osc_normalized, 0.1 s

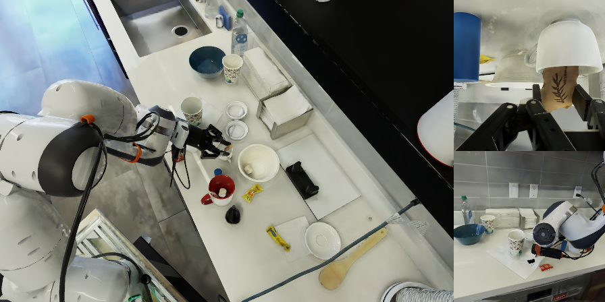R 560 26 74, 47 -75 -47, 85 53 -1, 36. Camera 224 -262 927, 34 29 -89, 65 -76 0

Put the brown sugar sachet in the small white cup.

[0.000, 0.000, 0.000, 0.000, 0.000, 0.000, 0.99]
